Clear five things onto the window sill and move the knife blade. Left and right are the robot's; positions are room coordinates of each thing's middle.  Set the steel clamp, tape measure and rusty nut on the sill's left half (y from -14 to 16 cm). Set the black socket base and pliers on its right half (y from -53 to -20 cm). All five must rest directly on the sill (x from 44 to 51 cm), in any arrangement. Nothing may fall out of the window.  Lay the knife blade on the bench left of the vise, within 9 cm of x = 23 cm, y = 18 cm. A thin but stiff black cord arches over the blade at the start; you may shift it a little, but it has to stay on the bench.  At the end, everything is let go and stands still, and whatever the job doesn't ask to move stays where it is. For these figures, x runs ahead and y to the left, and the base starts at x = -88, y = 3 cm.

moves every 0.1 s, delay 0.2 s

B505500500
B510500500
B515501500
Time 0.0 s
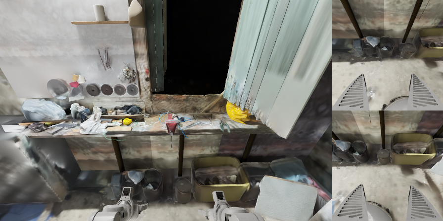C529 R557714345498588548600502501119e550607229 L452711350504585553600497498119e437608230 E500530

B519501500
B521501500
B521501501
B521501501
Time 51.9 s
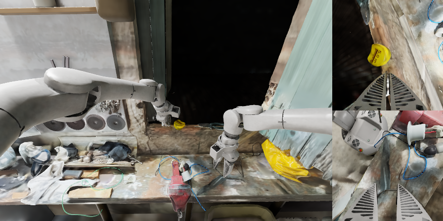C529 R573657367500600499451501587053e618547300 L507625435519585549469552420007e454516323 E500530

R500499503 L502508500
L502503500
hold
hold
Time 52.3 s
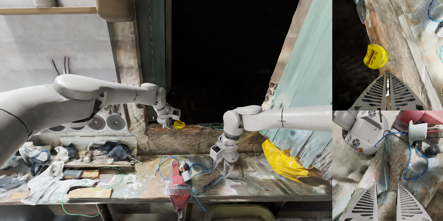C529 R573656368500600500451500587053e618545300 L508628435519586548469552420007e456519323 E500530

hold
hold
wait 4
R501507501 L500500500500500500527
R501516500 L500500500500500500527
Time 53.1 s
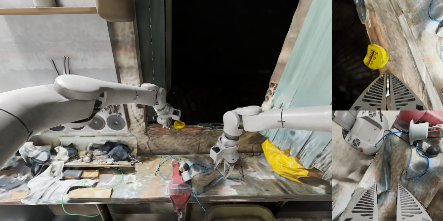C529 R573656368500600500451500587053e618545300 L508628435519585548469552420007e456519323 E500530

R500525497 L500500500500500500521
R500529496
R500524496 L499492497
R499518495 L498485494
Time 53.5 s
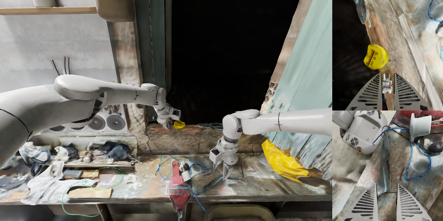C529 R573664369500600501452499588053e616547301 L508628435519585548469552420033e455518323 E500530

R499513496e496501503 L494478491
R500512497e497499503 L493477488
R498504502500499500494 L492476479
R498502501500499500494 L491476470
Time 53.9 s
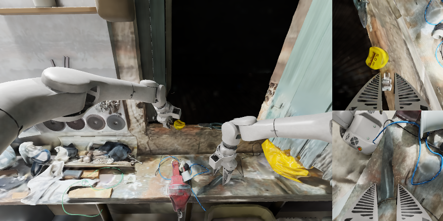C529 R574670368501600500452500587053e615549302 L508622431520585548468552421033e449513322 E500530

R498502499500500501494 L491479473
R499502499 L492484481
R499503497499500500495 L494492491e487496496
R499504497 L496497498e493501499
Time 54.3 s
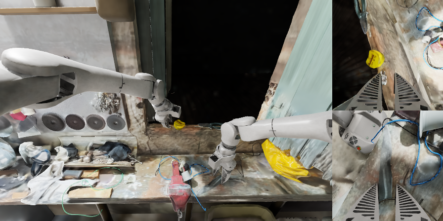C529 R573670369500600501451500587043e614549302 L506614420520585548468552421033e440505320 E500530

R499503496499499500488 L496502499
R499502496499500501488 L496502499
R499502496500500501488 L497501500
R499502497500500500488 L497501500
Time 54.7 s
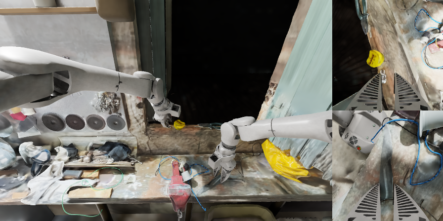C529 R574670369500600500451500587030e614549302 L506613420520585549468552421033e438505319 E500530

R499502497499499500494 L498501500
R500501497499499500489
R500500497499500500490
R500501496499500500492
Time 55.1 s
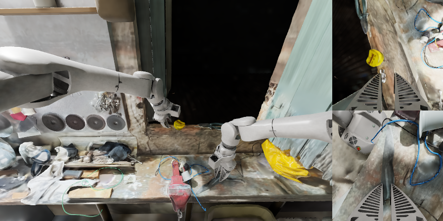C529 R573670369500600501451500587015e614549302 L505613420519585549469552421033e438505319 E500530

R500501497499500500495
R500501497499500500495
R500500497
R500500497
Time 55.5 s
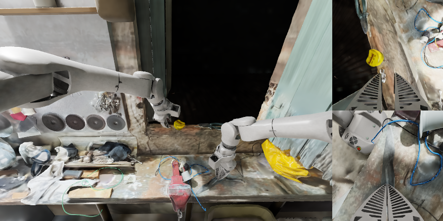C529 R573670369500600500451500587000e614549302 L505613420519585548469552421033e438505319 E500530

R499501498
R499501499500500500504
hold
R500497500
R501494500
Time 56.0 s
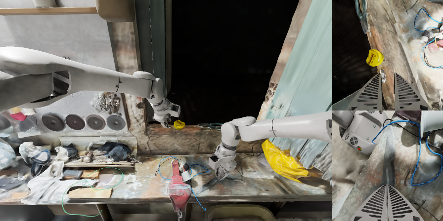C529 R573670368500600500451500587000e615549302 L505613420519585548469552421033e438505319 E500530

R501495494
R501497488
R502494486
R502489488
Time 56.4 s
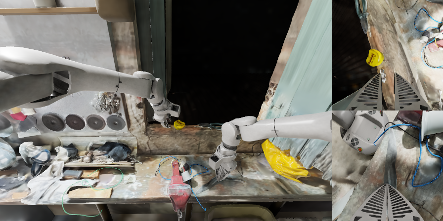C529 R573669365500600499451501587000e616548301 L505613420519585548469552421033e438505319 E500530

R503479492
R503470495
R503470499
R502475500e507482497
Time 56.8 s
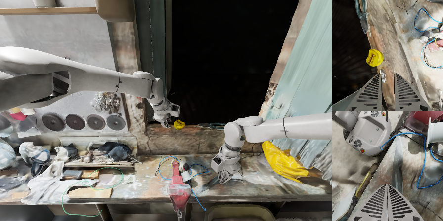C529 R573662360500600499451501587000e620544298 L505613420519585548469552421033e438505319 E500530

R502486501e503487499
R499491506
R500498504
hold
